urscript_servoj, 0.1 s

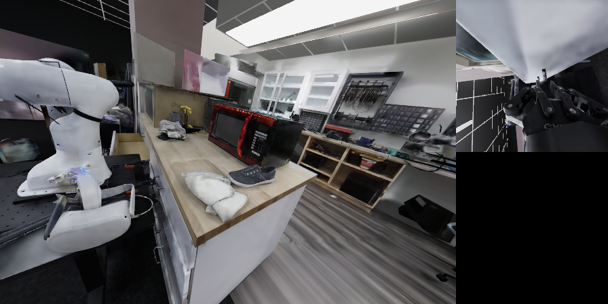R joints 103 83 1 -88 -136 102 90, 681 -2 -262, 86 -50 -10, -1 18 -98, 34. Camera -663 -128 317, 69 -62 -36, -60 -78 19
servoj([1.8047, 1.4482, 0.0200, -1.5366, -2.3666, 1.7842, 1.5777])
rq_move(157)

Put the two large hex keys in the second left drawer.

servoj([1.7855, 1.2184, 0.0254, -1.8236, -2.4597, 1.8738, 1.7290])
rq_move(156)
